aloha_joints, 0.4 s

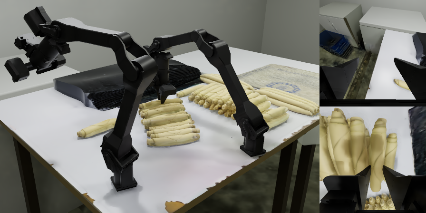R joints 22 127 109 -69 2 -65, 413 -69 66, 7 -1 -100, 100 -5 7, 27. L joints 36 70 73 -44 0 0, 286 438 277, 61 45 -65, 59 -80 0, 86. Camera -811 461 604, 85 -36 -39, -39 -92 0
[0.631, 1.220, 1.279, -0.764, 0.001, -0.008, 1.00, 0.391, 2.210, 1.896, -1.198, 0.037, -1.136, 0.31]

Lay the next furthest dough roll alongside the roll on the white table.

[0.631, 1.220, 1.279, -0.764, 0.001, -0.008, 1.00, 0.571, 2.202, 2.042, -1.318, 0.074, -1.029, 0.29]
